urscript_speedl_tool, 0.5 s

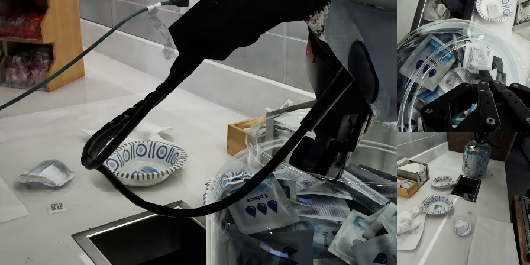R 113 189 409, 4 85 53, 59 -45 68, 3. Camera 406, 0 36 93, 100 0 0

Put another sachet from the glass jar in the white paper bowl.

speedl(in_tool([0.043, 0.035, -0.149, 0.25, -0.29, 0.04]), a=5)
rq_move(254)
